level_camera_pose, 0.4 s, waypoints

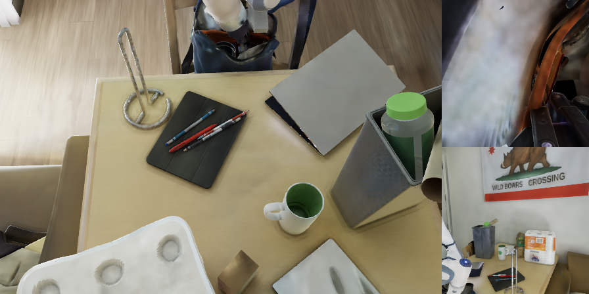R 94 1019 897, 36 92 17, 2 18 -98, 6. Camera 974, 0 89 46, 100 0 0
R523755474536592517502518402006

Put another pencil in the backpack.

R523757472537592515501516401000
